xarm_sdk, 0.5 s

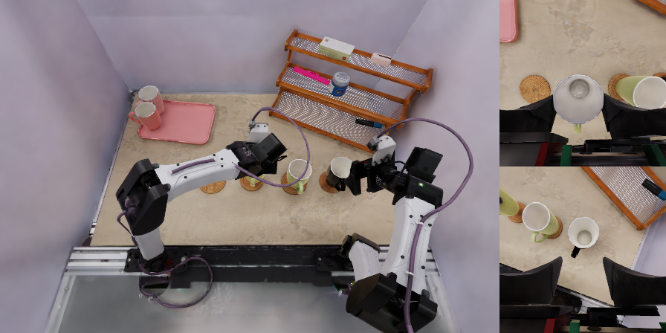R 226 -336 177, 71 26 -66, 34 -94 -1, 85. L 298 -12 123, 66 -4 -75, -6 -100 1, 81. Camera -109 11 851, 48 -1 -88, 0 -100 0
right.set_servo_cartesian([225.5, -336.4, 176.7, -179.1, -49.0, 19.2])
right.set_gripper_position(841)
left.set_servo_cartesian([297.7, -12.0, 123.3, 179.5, -41.8, -2.8])
left.set_gripper_position(804)

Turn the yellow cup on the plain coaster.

right.set_servo_cartesian([225.5, -336.4, 176.7, -179.0, -49.0, 19.1])
right.set_gripper_position(850)
left.set_servo_cartesian([306.9, -3.8, 134.1, 181.4, -45.3, -1.5])
left.set_gripper_position(401)
